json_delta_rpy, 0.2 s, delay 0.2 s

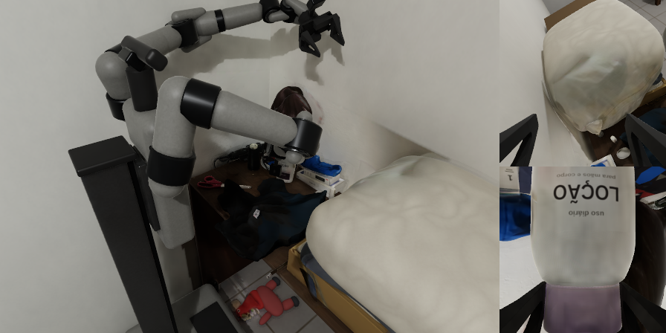R 507 60 161, 75 43 -50, -50 87 0, 59. L 507 -83 565, -9 -87 -48, -90 28 -34, 75. Camera -196 -680 763, 48 67 -56, 82 -58 0

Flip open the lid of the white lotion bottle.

{"right": {"position": {"x": 0.0, "y": -0.7, "z": 0.0}, "grip": 0.84}, "left": {"grip": 0.85}}
